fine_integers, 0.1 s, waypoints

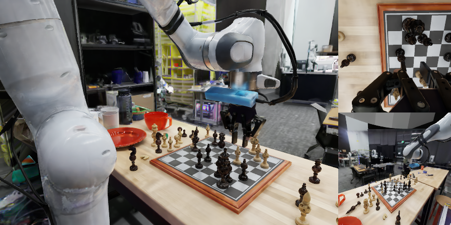R 450 -85 146, 3 1 -100, 1 100 2, 28. Camera -104 -389 395, 64 72 -25, 75 -67 -1
44962,-8494,14565,189,31141,234,2840

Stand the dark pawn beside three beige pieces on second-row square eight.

46936,-17187,14360,65,31388,-56,2832
